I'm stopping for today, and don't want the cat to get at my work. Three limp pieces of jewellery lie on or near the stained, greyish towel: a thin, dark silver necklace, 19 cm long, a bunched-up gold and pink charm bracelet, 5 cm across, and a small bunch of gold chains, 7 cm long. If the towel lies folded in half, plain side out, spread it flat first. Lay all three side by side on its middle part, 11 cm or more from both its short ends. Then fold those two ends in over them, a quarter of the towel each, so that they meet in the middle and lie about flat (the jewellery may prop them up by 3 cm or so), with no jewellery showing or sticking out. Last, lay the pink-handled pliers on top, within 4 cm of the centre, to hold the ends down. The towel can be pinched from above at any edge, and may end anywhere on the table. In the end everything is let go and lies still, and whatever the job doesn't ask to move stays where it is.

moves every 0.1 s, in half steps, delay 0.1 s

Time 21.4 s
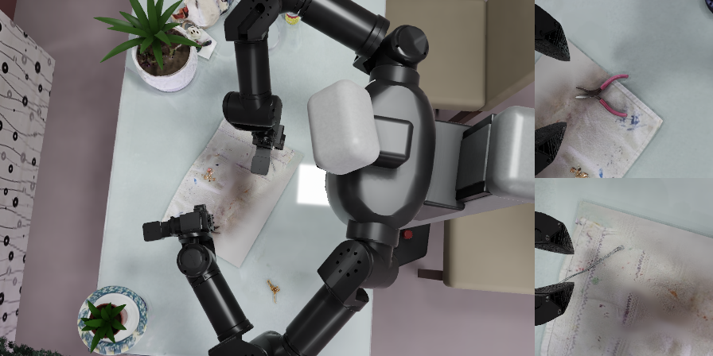C581 R503873337500600500402500521035e503743387 L458859272500600500487500599076e501782201

hold
hold
hold
hold
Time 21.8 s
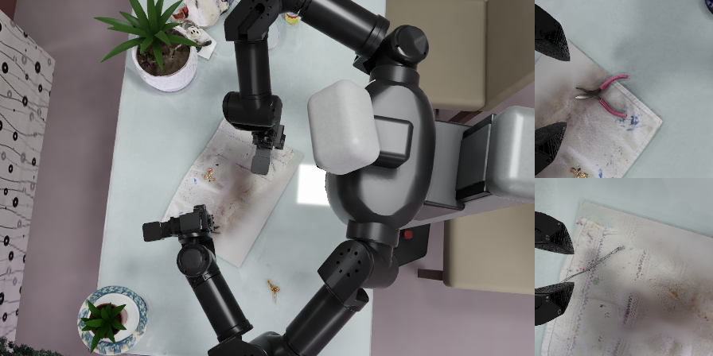C581 R503873337500600500402500521035e503743387 L458859272500600500487500599076e500782201

L501516504
L504532507
L509556510
L512570513e495512516
L511572509e493510517
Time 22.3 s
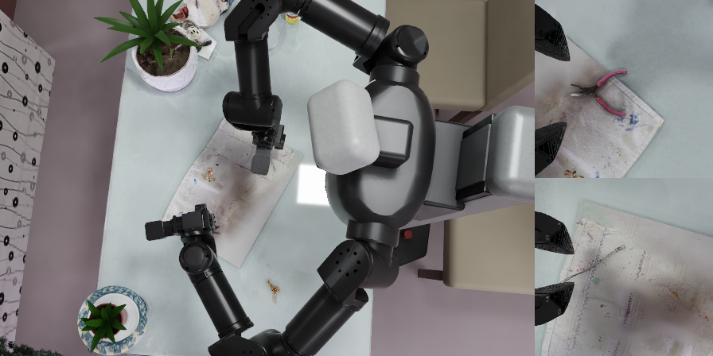C581 R503873337500600500402500521035e503743387 L458866274499600501487499599076e500784203

L506564505
L502550501
L506542500
L504522501
